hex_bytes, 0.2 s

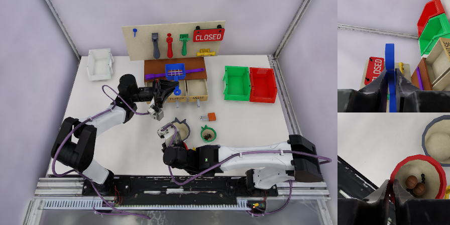R -23 812 273, -50 63 59, 80 8 60, 8. L 9 691 505, 100 -1 5, 1 98 -18, 9. Camera 957, -2 87 49, 100 3 0

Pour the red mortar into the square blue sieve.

84A8FE7527EC7CE86CFFF8188CF7F080E7F180CFFF
